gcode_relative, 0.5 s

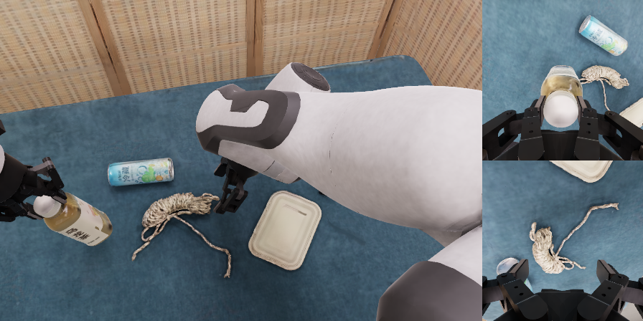R 491 -56 142, -4 47 -88, -97 18 14, 85. L 472 241 253, 7 -20 -98, 35 -91 22, 37. Camera 115 -21 879, 51 -11 -86, -21 -98 0

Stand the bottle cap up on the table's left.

T1 G91 G1 X-3.4 Y-53.7 Z-72.4 A-22.8 B-1.3 C-20.9 S85.0
T2 G91 G1 X6.0 Y85.9 Z-29.5 A10.2 B3.5 C0.5 S27.0
